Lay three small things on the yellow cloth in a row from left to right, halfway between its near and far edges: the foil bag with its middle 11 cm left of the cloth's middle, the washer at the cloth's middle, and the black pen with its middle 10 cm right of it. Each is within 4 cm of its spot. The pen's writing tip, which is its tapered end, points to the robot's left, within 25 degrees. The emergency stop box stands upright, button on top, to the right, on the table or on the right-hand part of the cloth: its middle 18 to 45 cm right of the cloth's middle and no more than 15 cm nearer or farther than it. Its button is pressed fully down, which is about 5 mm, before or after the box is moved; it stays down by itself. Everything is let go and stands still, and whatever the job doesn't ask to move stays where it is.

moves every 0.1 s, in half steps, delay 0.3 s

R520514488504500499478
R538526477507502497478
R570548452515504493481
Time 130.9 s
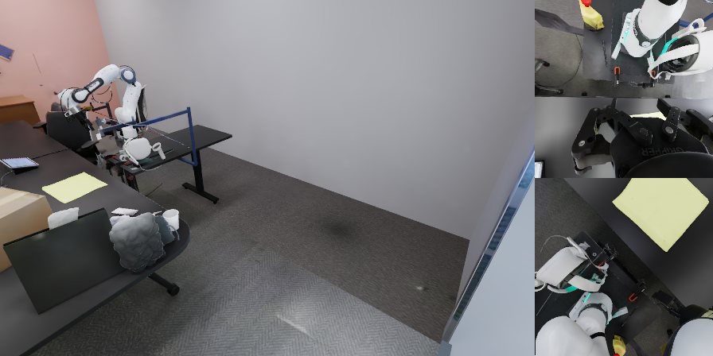C528 R139688794532594512580480443086e209585853

R595566433519506492490
R613582418523506492500
R624590414527506491500
R628594411529506491500
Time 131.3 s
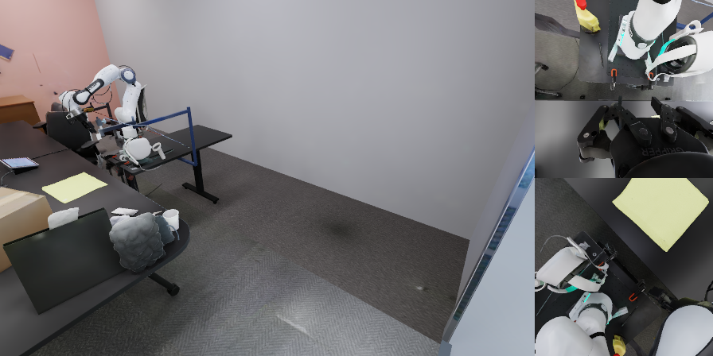C528 R148693790535592517579481442064e207584851

R626596411529508491500
R626598411529508491500
R626598409531508490500
R625596406531508490500
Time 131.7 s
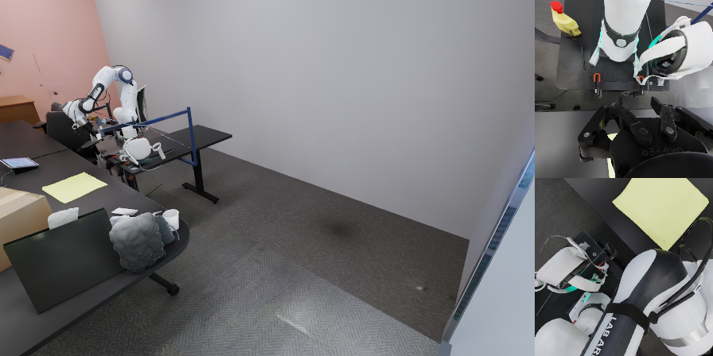C528 R168706777540587528577485438064e200582840

R624594400531508490500
R622596404531506490500
R624598410531506490500
R617600429525506491500
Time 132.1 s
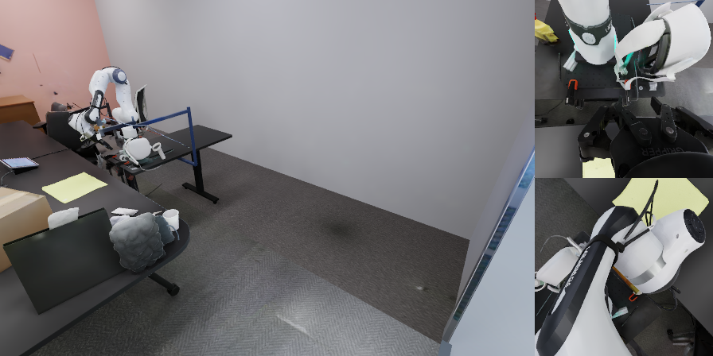C528 R188720766544581539575491435064e192583821

R610600447521506492500
R594590470517506495500
R583580487513506495500
R566564496508506499500
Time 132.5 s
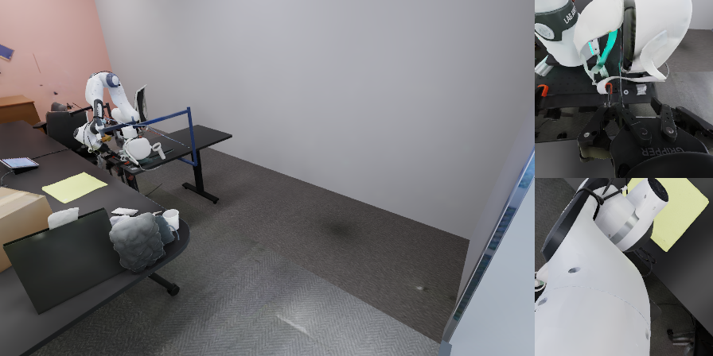C528 R206734757548573549574496433064e187589799

R557554502504506499500
R543540502
R535532504
R527524505
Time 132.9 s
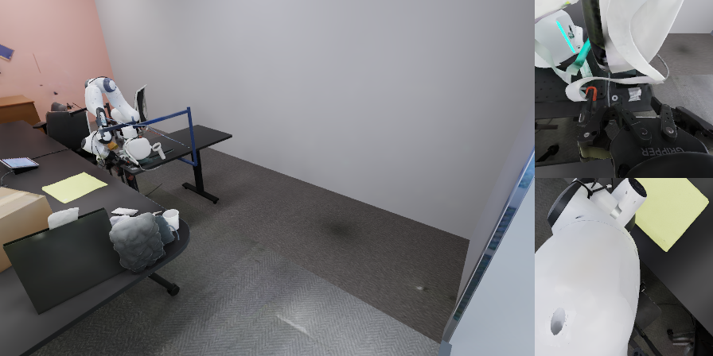C528 R217745758550569552574498433064e186595787

R523520506
R520516507
R516512507
R513508504
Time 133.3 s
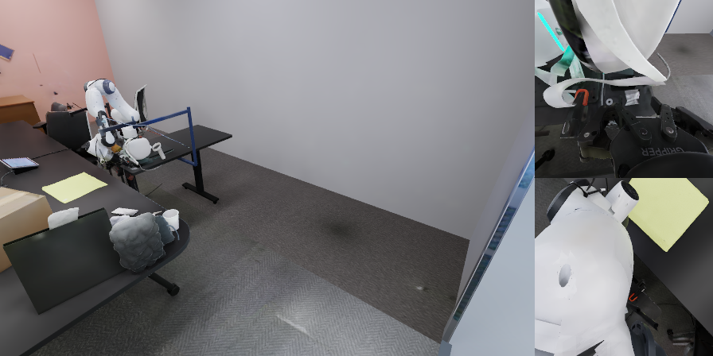C528 R222749759550569553573498432064e186598783

R509504502
R508502499
R506502499
R506502499
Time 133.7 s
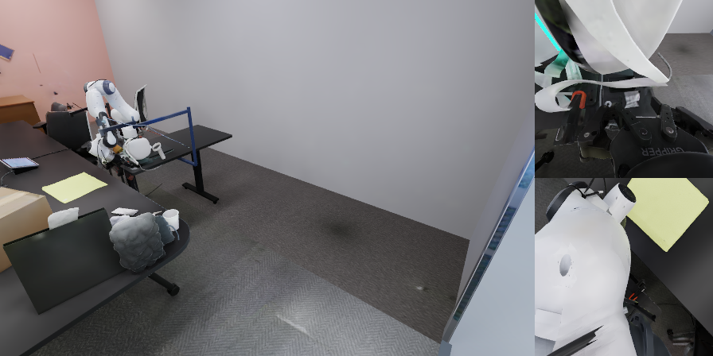C528 R223751761550569553573499432064e186599782

R506502499
R506500499
hold
hold
hold
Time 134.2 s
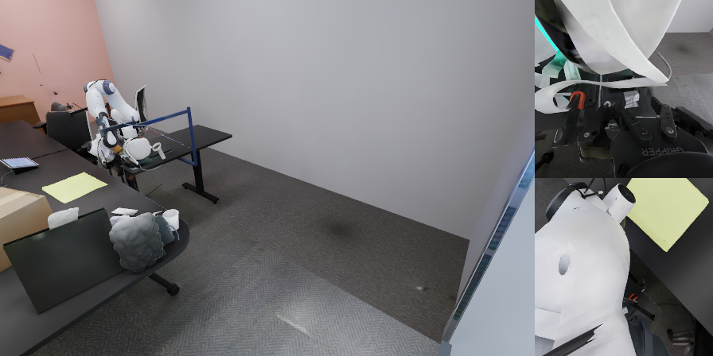C528 R223751760551569552572499431064e186599782

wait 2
R501502504500500500492
R503506507500500500492
R504508509500500500495
R506510511
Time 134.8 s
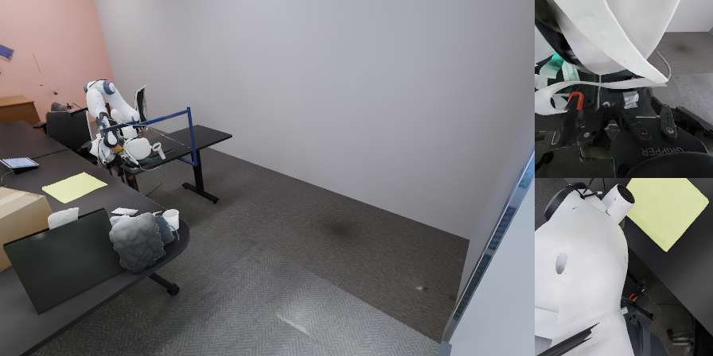C528 R224751760551569552572499431062e186599782

R508514511
R508516511
R508516511
R508520511
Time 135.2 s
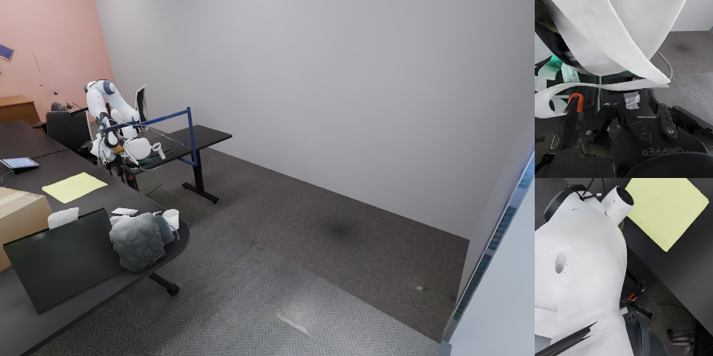C528 R224752762550570551572499431056e187599782

R510522510
R510522510
R510520508
R507520505
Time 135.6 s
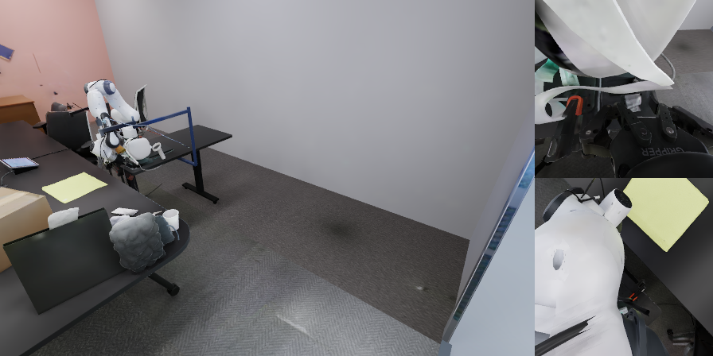C528 R225754763550570551572500430056e187599782

R505520503
R504520501
R504522499
R504522499
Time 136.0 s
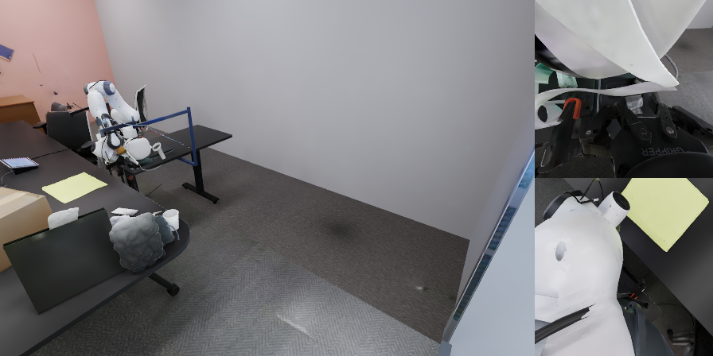C528 R226756765550570551572500430056e187600780

R504522497
R504522497
R506524497
R506528497
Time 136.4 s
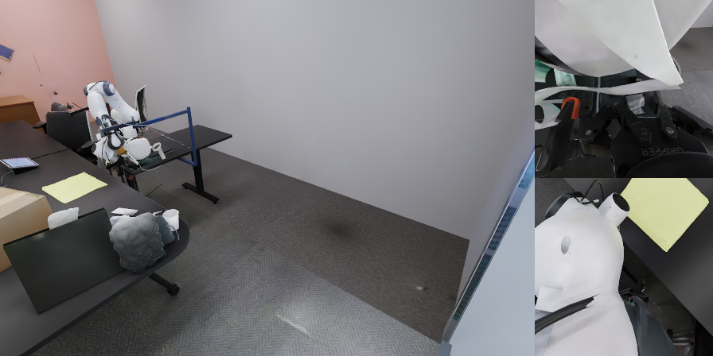C528 R226757765550570551571500430056e187601779

R506532497
R506536497
R500500500500500500500
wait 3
R500506500
R500512500
R500516500
R500516500
R500516500
R500516500
R500516500
R500516500
R500516500
R500516500
R500516500
R500516500500500500482
R500516500500500500482
R500516502500500500485
R496518509500498500494
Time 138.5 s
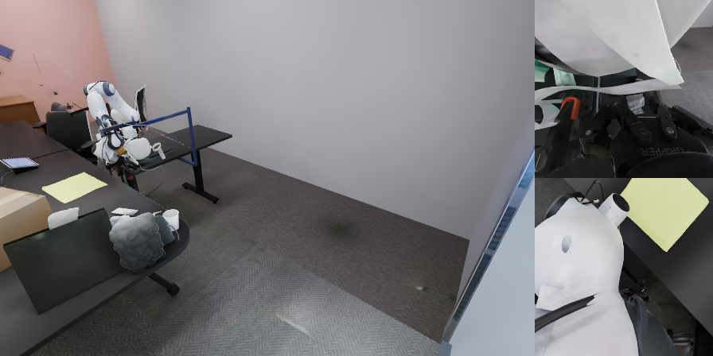C528 R226757765550570551571500430053e187601779

R492520514
R492520514
R492520514
R492520514
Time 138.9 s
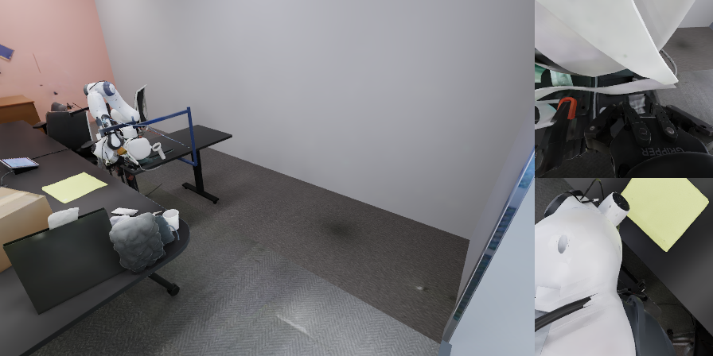C528 R227757763551570550570500429039e187600780

R492520514
R492520514
R492520514
R492520514
R492520514
R492520514
R492520514
R492520514
R492520514
R492520514
R492520514
R489496508502496500500
R484474503502494498500
R468454480502494498500
R451436456501494496500
R428418418502496498500
R410410391502500498500
R393424371502510500500
R381442365504518501500
R373466367504526501500
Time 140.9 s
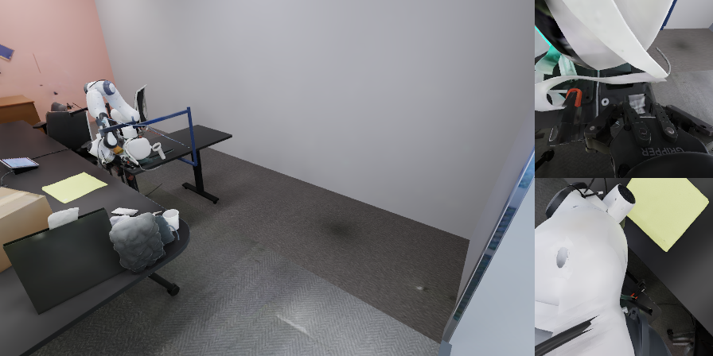C528 R220750754550571549571498430039e186599782

R373484367506530501500
R374498369508532499500
R375504367509534496500
R377506364509536494500
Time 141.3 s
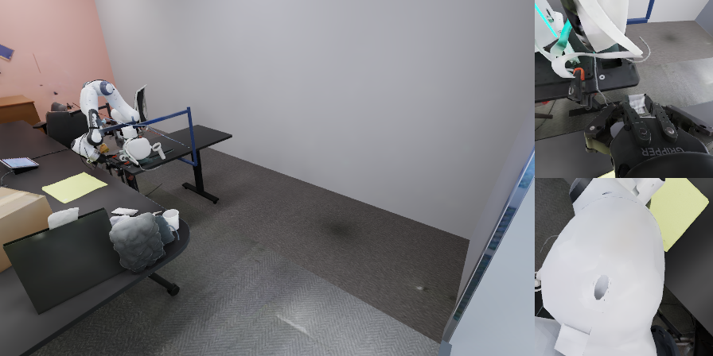C528 R203743733555574539561497421039e181601781

R378506360509536492500
R385508363508534490500
R388510366508534490500
R398518379508530488500
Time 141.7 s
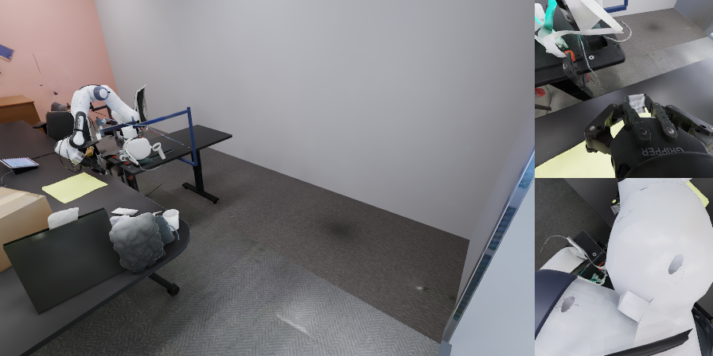C528 R186745713560575528545497411039e173609775

R407526391508526488500
R420534411508520488500
R431540425508518490500
R445542443508512490500
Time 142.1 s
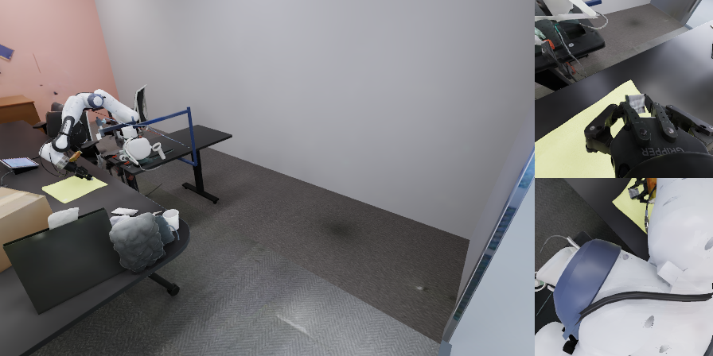C528 R171747694566573518529497404039e165621769

R453540458506510491500
R464534472506506491500
R470530481505504493500
R474520491505502493500
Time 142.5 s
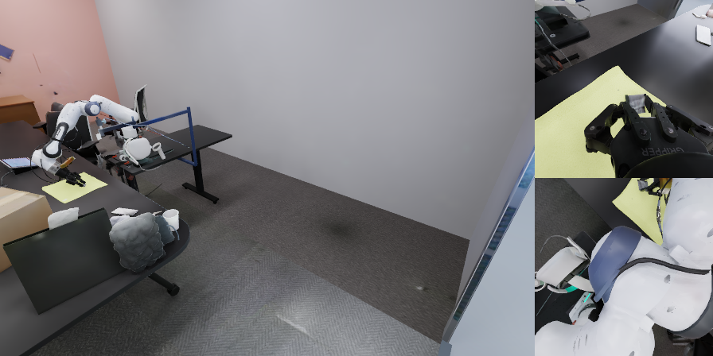C528 R164755685568572513522498402039e161634764

R477514496505502493500
R480506500505502493500
R480502502505500495500
R480494504505500495500
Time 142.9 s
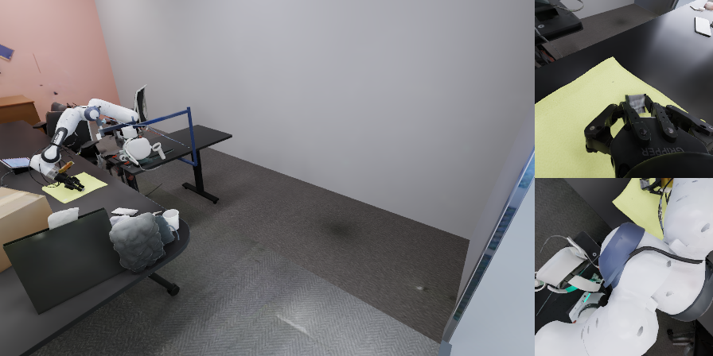C528 R163761682569571512520498402039e159641762

R480494504505500495500
R483494505505500495500
R483494507505500495500
R483494507505500495500
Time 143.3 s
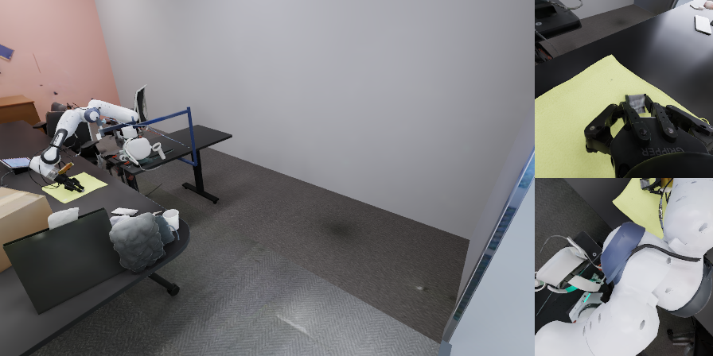C528 R163762681569571513520498402039e159643762

R481494508505500495500
R483494507
R485496507
R491496506
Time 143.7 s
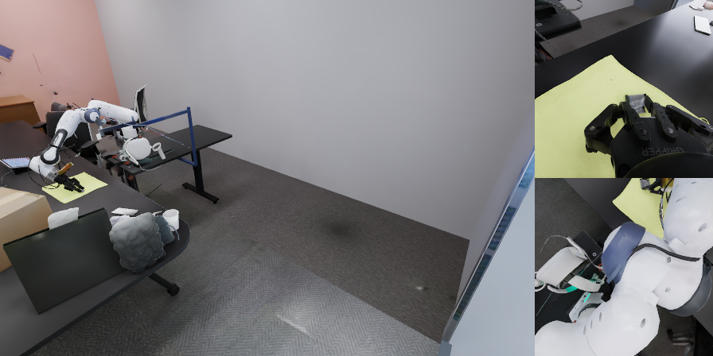C528 R162762681570570513520498402039e158645762

R498498502
hold
R504498501
R504498501
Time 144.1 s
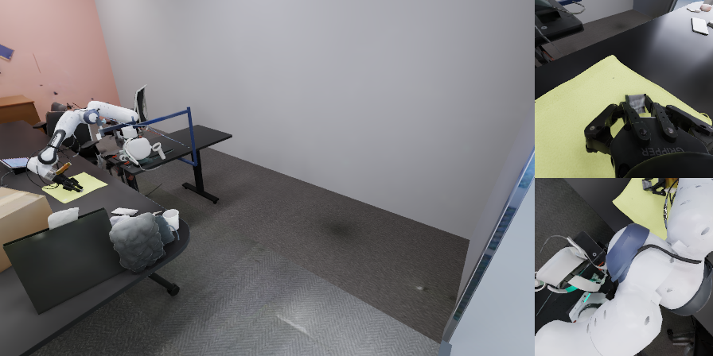C528 R160762682572569513519499402039e157646762

R506500501
R504498499
hold
hold
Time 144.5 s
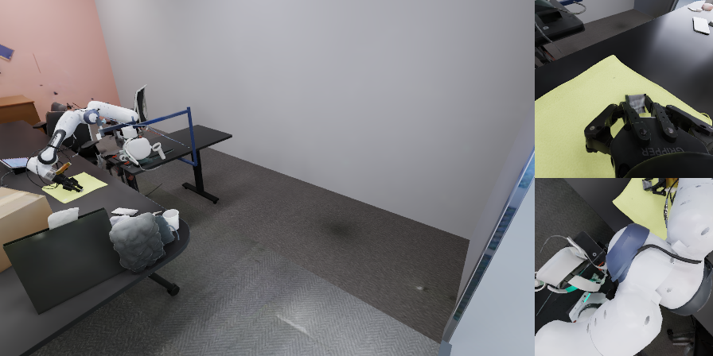C528 R160762682571569514520499402039e157646762

hold
hold
R500498500498502502510
R500498500498502502510
R500474502498500502508
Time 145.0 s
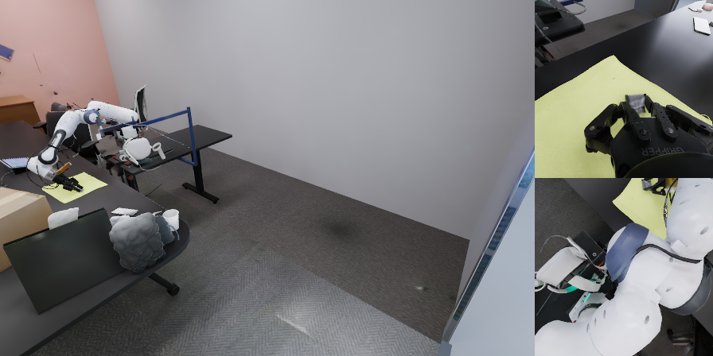C528 R160762682571569514520500402039e157646762

R500448502
R509422517498496502500
R520402533498492502500
R543410569499482504500
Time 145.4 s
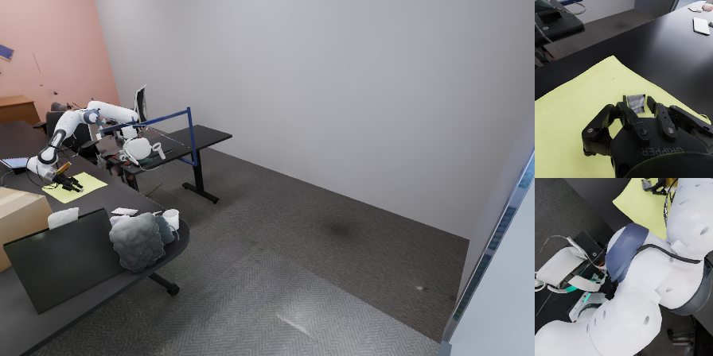C528 R160760681571569514520499402049e157644762

R563426598499474506500
R586448635498462509500
R600466656494454509500
R605476670494450509500
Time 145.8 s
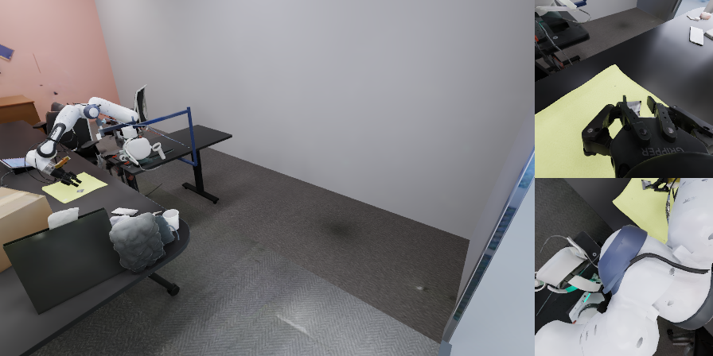C528 R163747685568571518526499403049e161633765

R606478676491448508500
R604476676493448505500
R600474675493448503500
R597476673494448501500
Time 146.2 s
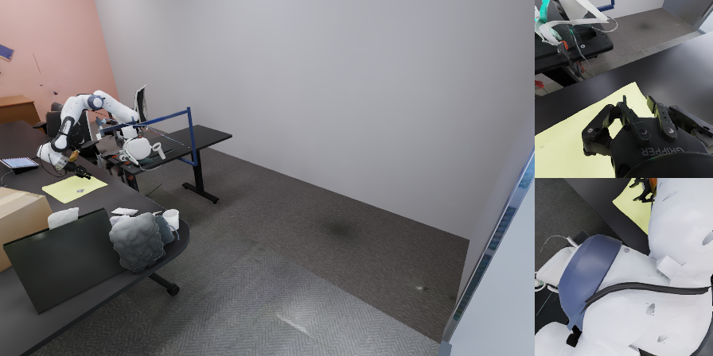C528 R178744705560573533548501412049e169617770

R595478670494450501500
R586490665496454499500
R579500660495458497500
R562516647495464497500
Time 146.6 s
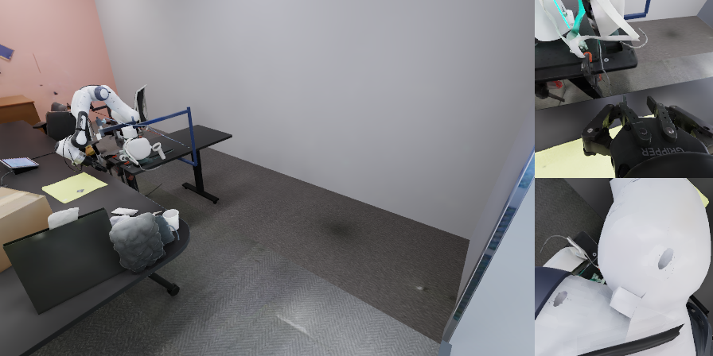C528 R194741729549573548569502428049e178605778

R550526635495470495500
R534534616495478497500
R525538599495484497500
R515536579493488497500
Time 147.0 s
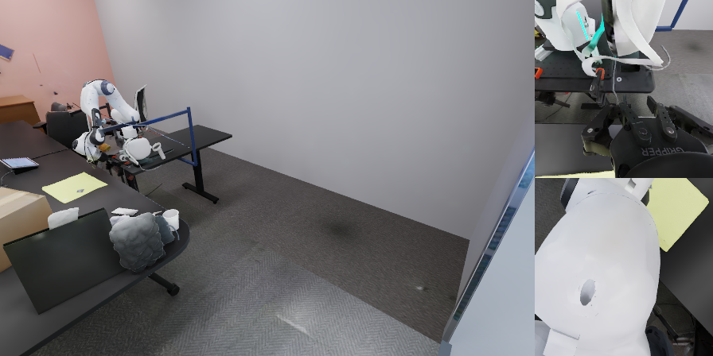C528 R206742751539571558582502443049e184598784

R510534563493492497500
R507528548493494497500
R507526535493496497500
R507522525493498497500
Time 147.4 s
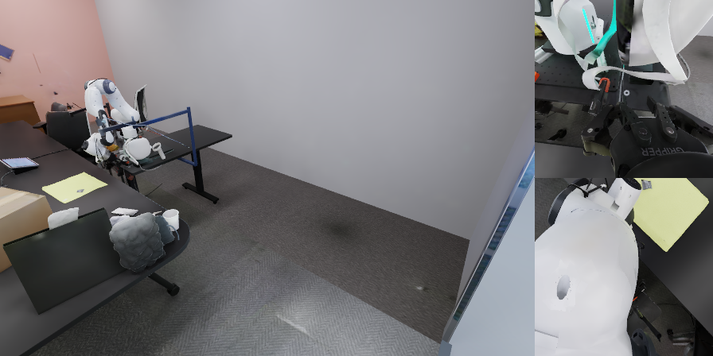C528 R209748764536571561585502448049e186597785

R508520521495498497500
R507518515495498495500
R508518513495498495500
R507516507495500495500
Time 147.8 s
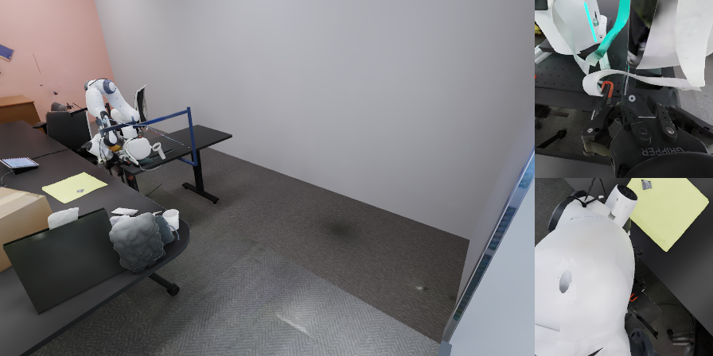C528 R210751769535571561586502449049e186597785

R507512505495500497500
R508510501495500495500
R508508499495500495500
R508508499495500495500
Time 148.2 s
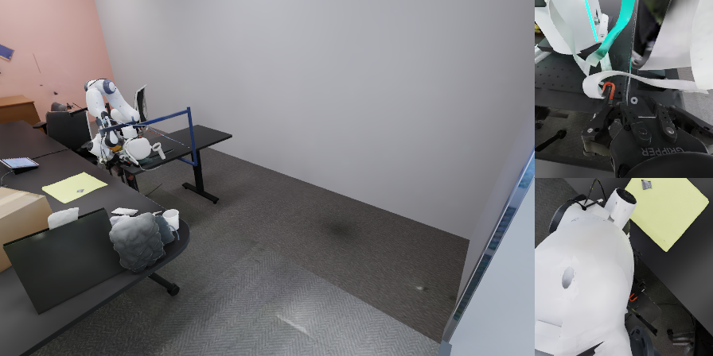C528 R210752771535571561586502449049e186597784

R508508499495500495500
R508506501
R506504501
R504502501
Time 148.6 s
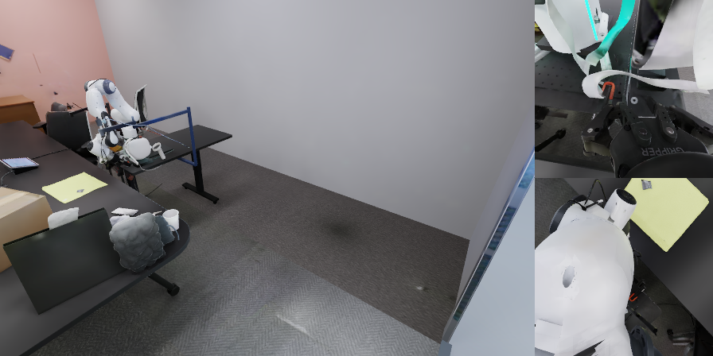C528 R210753770535572560586500449049e186597784

hold
hold
hold
hold
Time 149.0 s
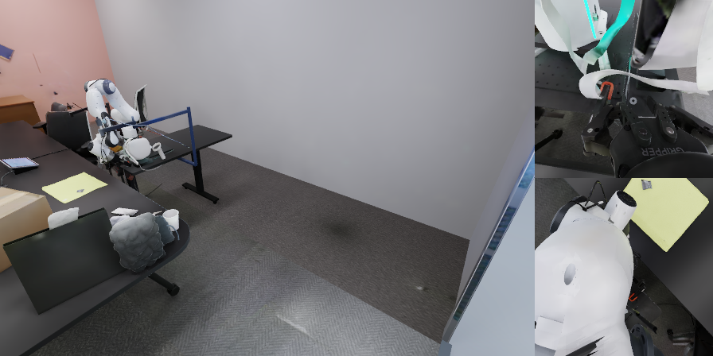C528 R211753771536572559586498449049e186597784

R498502500500500502481
R498504502500500502481
R499508504500500502484
R497510507502500502494
R497510507
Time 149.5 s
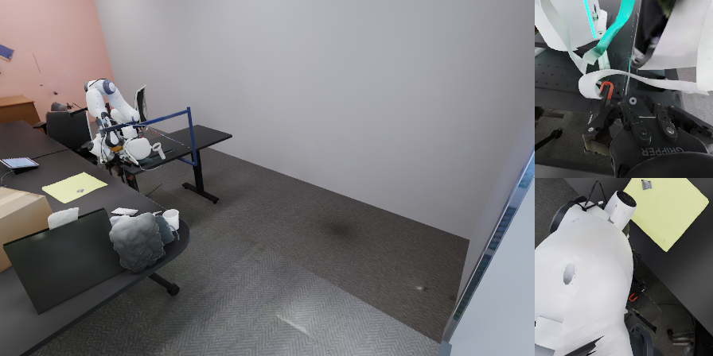C528 R211754771536572559586498449036e186598784

R497512507
R495512505
R495512505
R495510505
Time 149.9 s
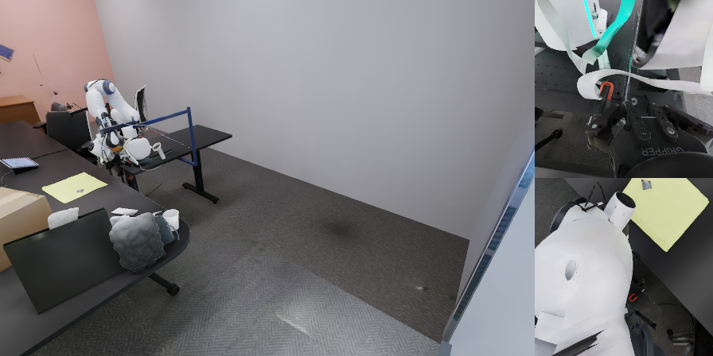C528 R211755771536572560586499449030e186598783

R495510505
R494510503
R494510501
R494508501
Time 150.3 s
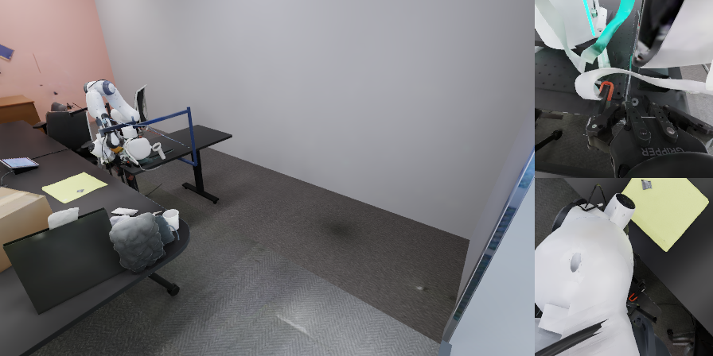C528 R211756772536572560586499449030e186599782

R494508501
R494508501
R494508501
R494508501
R494508501
R494508501
R494508501
R494508501500500500471
R494508501500500500471
R494508501500500500474
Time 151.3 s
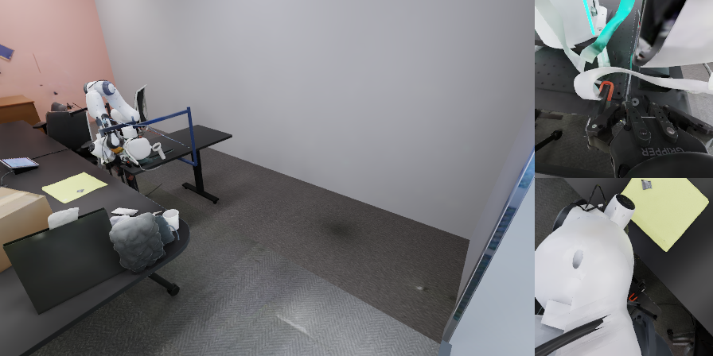C528 R211757772536572560586499449030e186599782

R493506503500500502483
R492502501500500502487
R492502501500500502487
R492502501500500502487
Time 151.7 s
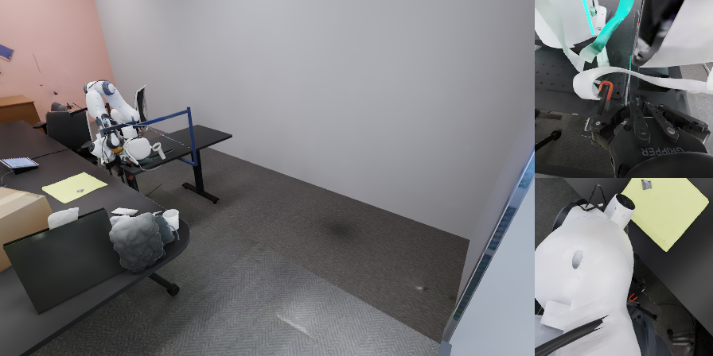C528 R211757772536572559586498449014e186599782

R492502501
R492502501
R492502501
R492502501
R492502501
R492502501
R492502501
R492502501
R492502501
R494502501
R492502501
R492502501
R489480496
R486458488
R472438460
R461420432
R441410399500504502490
R422408376501510504490
R397426371501522506490
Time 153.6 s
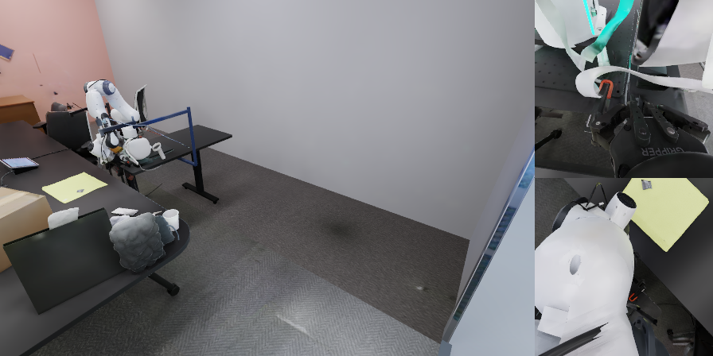C528 R209754768536572559586498449014e185598783

R379446374503530506490
R366466381503540506490
R361484386505544505490
R363494385506546501490
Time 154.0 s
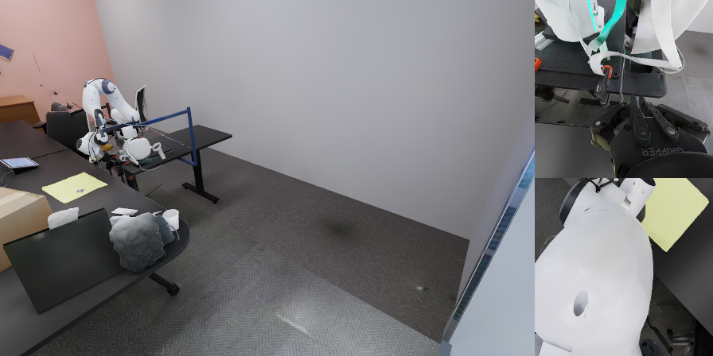C528 R197744749540576552582497442014e183597785

R368496382508548499490
R372498379507550495490
R373496375509550492490
R378500378508548490490
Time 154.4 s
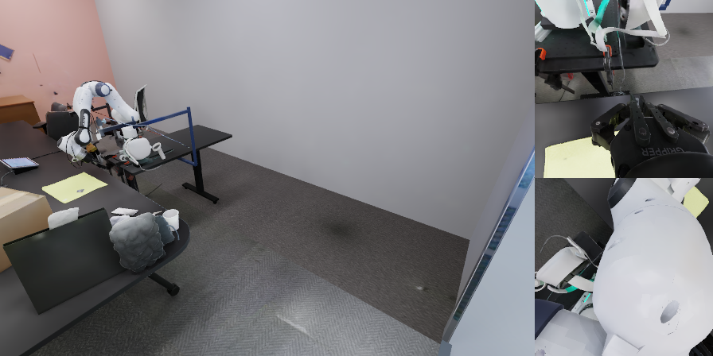C528 R176743732548578540567497426014e174603782

R382502382510546490490
R397512393510540488490
R407518403510536488490
R424526419510530488490
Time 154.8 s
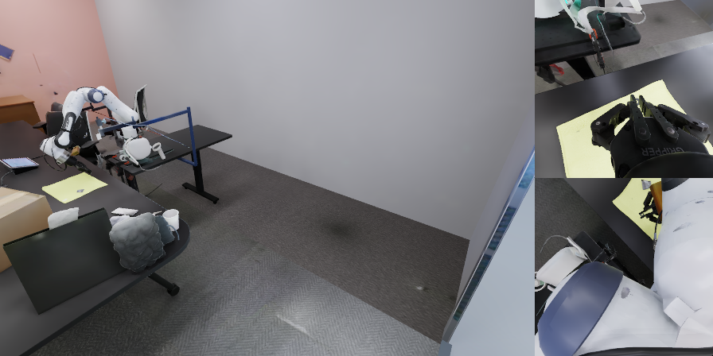C528 R156745716557577527547497412014e164613776

R434530429510524488490
R451530444508518490490
R461530454508514490490
R473524466507510493490
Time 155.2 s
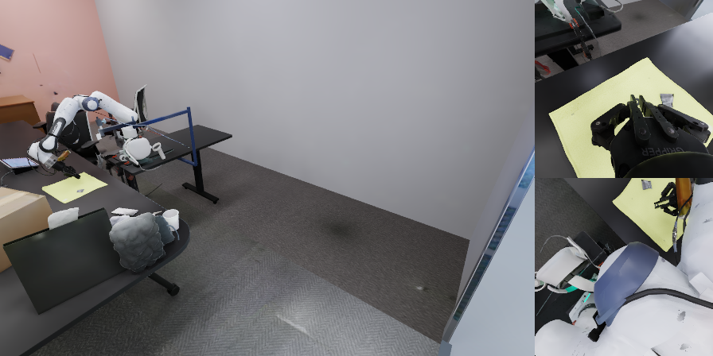C528 R144751704563575519532497405014e156626771

R481516475507508493490
R488508482507506493490
R491500485505506495490
R494494489505504495490
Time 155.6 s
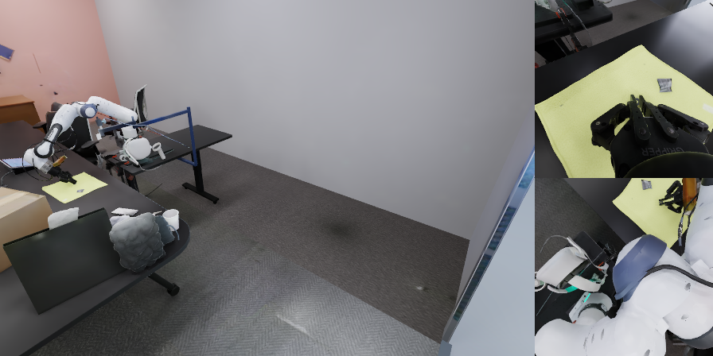C528 R139759700565574516527497404014e152636768

R494490491505504495490
R494484491505504495490
R495484493505504495490
R495484495505504495490
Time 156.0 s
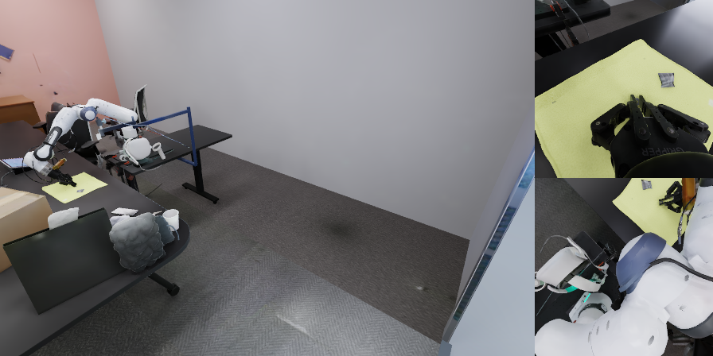C528 R139762699566574517527498404014e151641767

R495482495505504495490
R495482495505504495490
R495482497503504495490
R495484497503504495490
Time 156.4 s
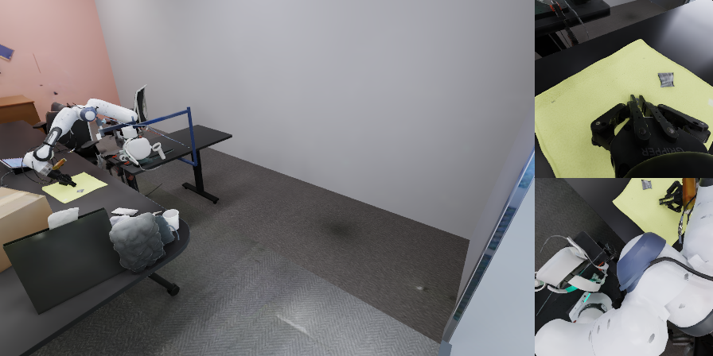C528 R139762698566573517527498404014e151642767

R498486498
R502490498
R504494497
R506498497
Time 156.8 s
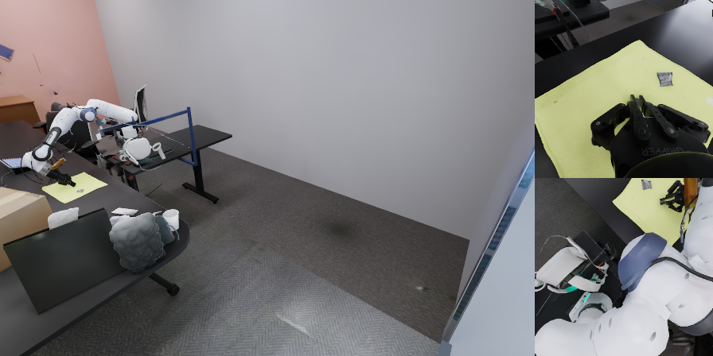C528 R138761698567572517525499403014e151642767

R504500499
hold
hold
hold
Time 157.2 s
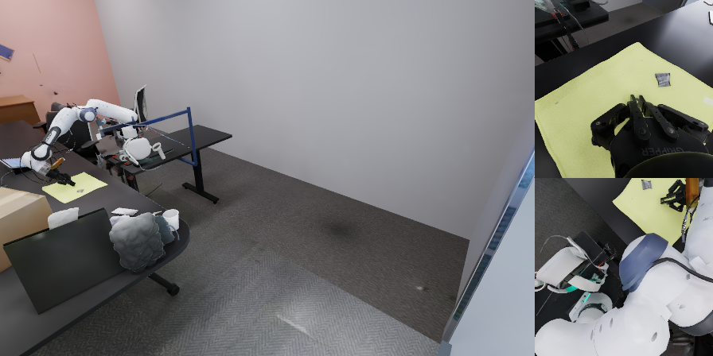C528 R138760698568572517525499403014e150642767

hold
R500500500500500500514
R500498500500500500514
R500472502500500500514
R500446502500500500506
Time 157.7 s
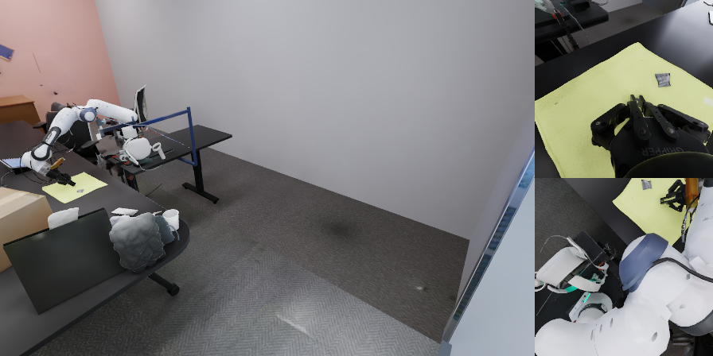C528 R138760698568571517525499403013e150642767

R501418518498496502500
R500396535498494502500
R503404581499488504500
R503422624499482506500
